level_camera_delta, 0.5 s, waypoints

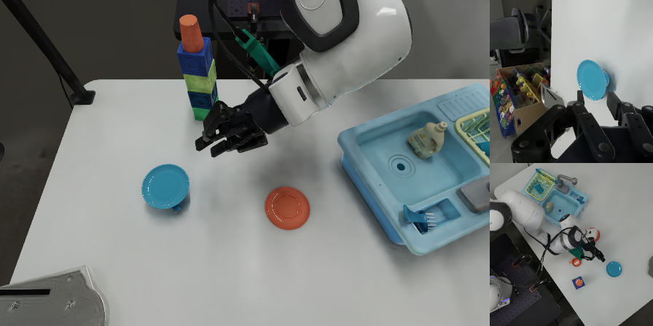R -66 420 251, -79 59 -17, 59 81 9, 37. Camera 558, 0 89 46, 100 0 0

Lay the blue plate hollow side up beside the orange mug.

R497535490501492509495
